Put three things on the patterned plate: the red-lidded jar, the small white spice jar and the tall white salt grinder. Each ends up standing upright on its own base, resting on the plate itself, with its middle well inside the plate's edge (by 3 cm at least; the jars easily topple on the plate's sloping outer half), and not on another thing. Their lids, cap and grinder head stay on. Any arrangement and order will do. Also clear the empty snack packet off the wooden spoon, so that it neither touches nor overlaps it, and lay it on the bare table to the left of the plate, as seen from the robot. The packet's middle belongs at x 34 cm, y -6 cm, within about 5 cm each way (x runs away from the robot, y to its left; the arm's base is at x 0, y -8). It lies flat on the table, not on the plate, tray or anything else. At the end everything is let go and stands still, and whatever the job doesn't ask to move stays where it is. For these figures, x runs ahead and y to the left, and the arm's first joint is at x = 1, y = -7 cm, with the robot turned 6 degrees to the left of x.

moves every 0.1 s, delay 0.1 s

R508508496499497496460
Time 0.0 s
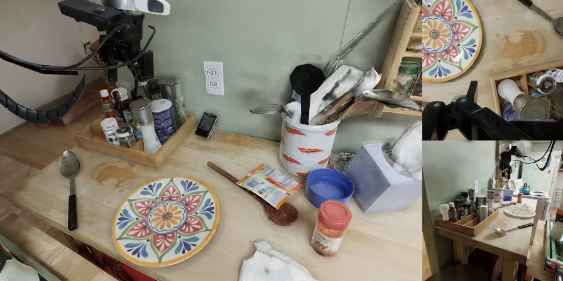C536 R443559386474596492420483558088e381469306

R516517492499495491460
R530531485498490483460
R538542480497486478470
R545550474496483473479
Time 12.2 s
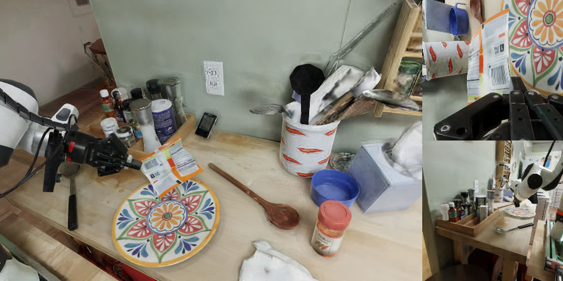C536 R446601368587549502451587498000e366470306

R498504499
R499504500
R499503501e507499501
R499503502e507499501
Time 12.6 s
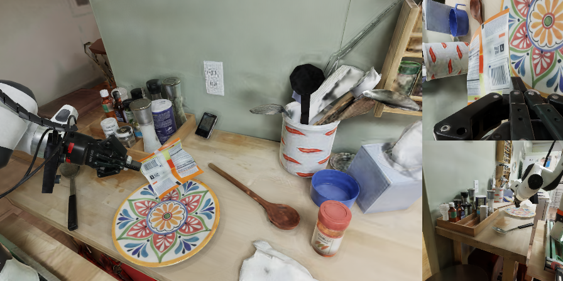C536 R446601367587550502450587498000e366470306

R499502503
R499501504
R499501505
R500500505
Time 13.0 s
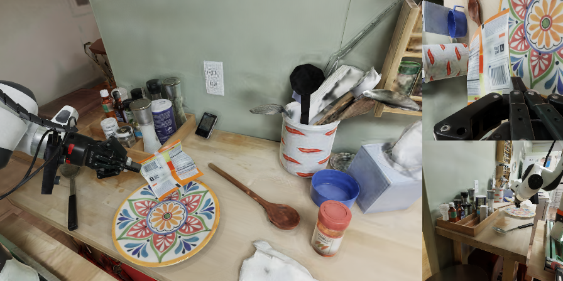C536 R446602366586550502450586498000e366470306

R500500504
R501499504
R502499503
R502499502
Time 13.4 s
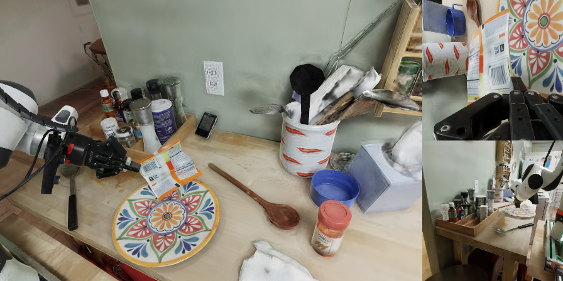C536 R445602367586551502449586498000e367470306

R502499501
R502499500
R502499500
R502499499
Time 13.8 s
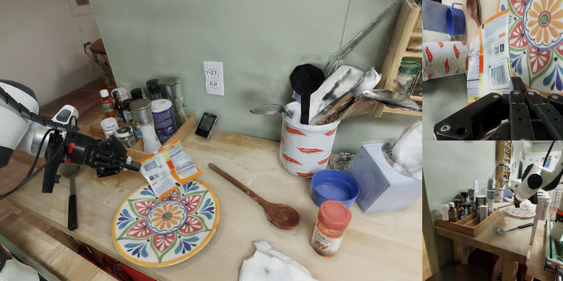C536 R446602368586551502449586498000e367470306

R502499499
R501499499
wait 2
R490501504498500501499
R478502510497500503499
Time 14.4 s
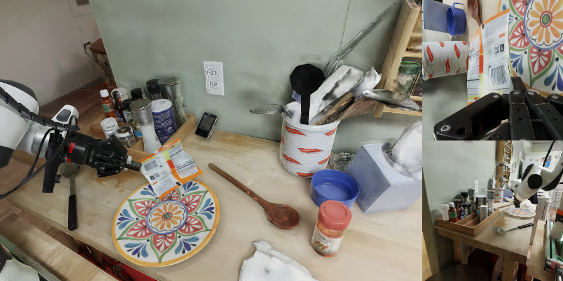C536 R446602368586550503450586497000e367470306

R458504517494501506499
R441506524492501508499
R426506526492500508499
R418507525492500507499
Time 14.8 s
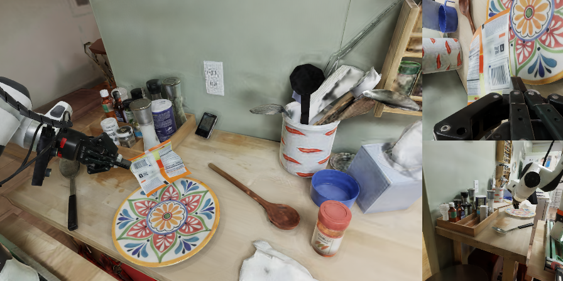C536 R433603374583556499444583494000e366470307

R415509521492500506499
R414511518492500506499
R424520516493501505499
R435529513493502505499
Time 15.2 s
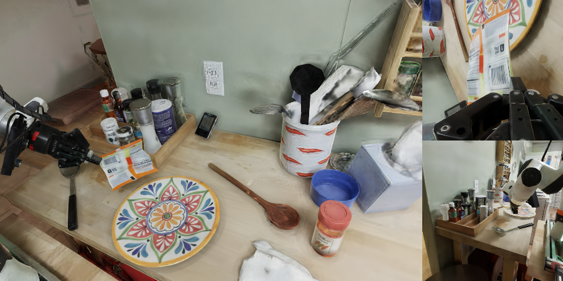C536 R409605381580559498441580489000e367470312

R456533508494503504499
R470536504496504503499
R482527500497504502499
R489516500
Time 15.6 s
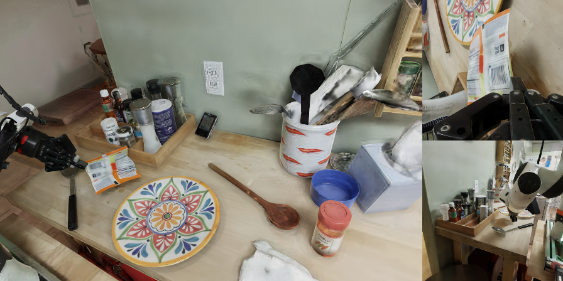C536 R400612383578562495438577486000e370471323

R494507500
R497501501
R498498501
R499498501
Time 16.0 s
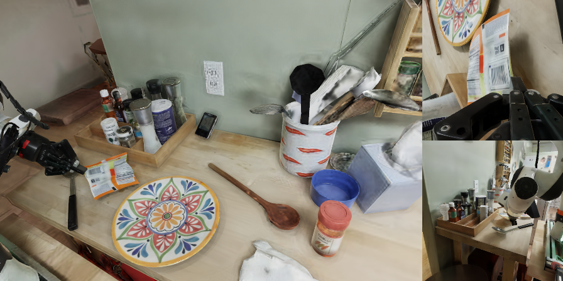C536 R398616383578563493437576486000e372472330

R499498500
R498499500
R498500499
R498500500
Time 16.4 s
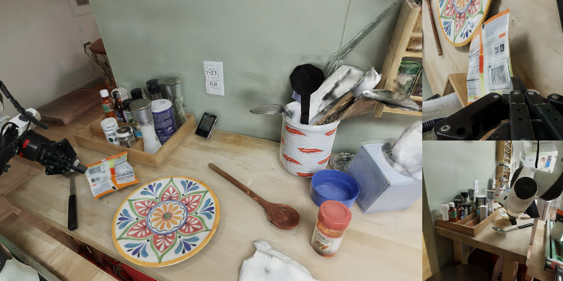C536 R398615383578562493438577487000e372472330

hold
hold
hold
hold
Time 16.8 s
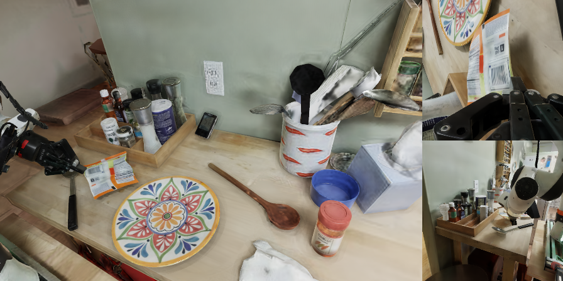C536 R398615383578562493438577487000e372472330

hold
R501506500500500499499
R502512500
R502516500
R501518499
R501514500
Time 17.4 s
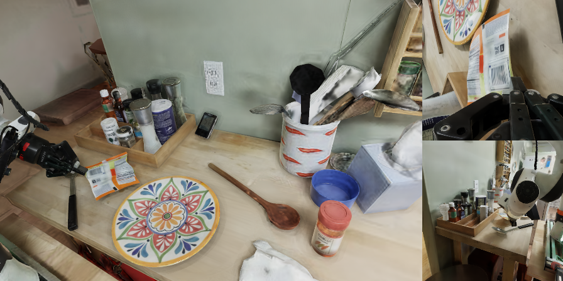C536 R398617383579561495439578486000e373473333

R502509500
R502505501499501500525
R503502501499501500525
R503501500499500500523
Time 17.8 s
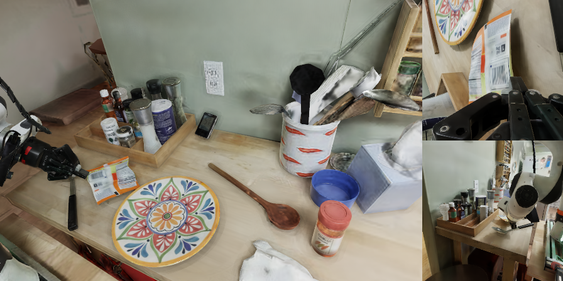C536 R398620383579560494439578486011e375475338

R502501500499500501514
R502501500499500501505
hold
hold
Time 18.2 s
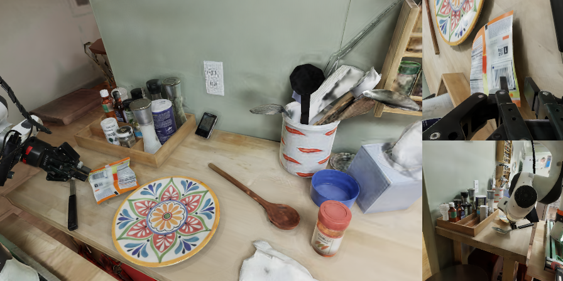C536 R398620383579560493439578486026e375475338

hold
hold
hold
hold
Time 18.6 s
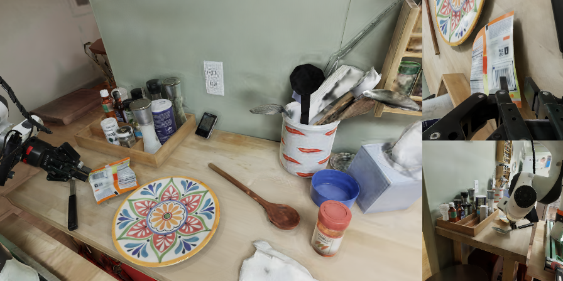C536 R398620383579560493439578486026e375475338

hold
hold
hold
hold
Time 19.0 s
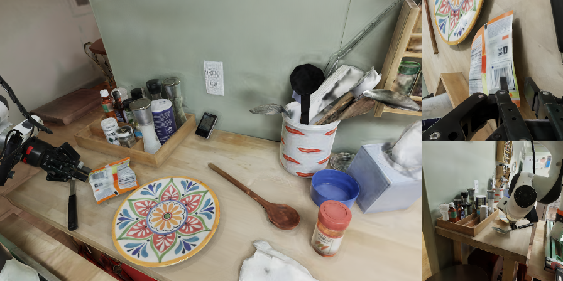C536 R398620383579561493439578485026e375475338

hold
R491491500
R481483502
R476473503504507504500
R475464503508514507500
R481457504513522512500
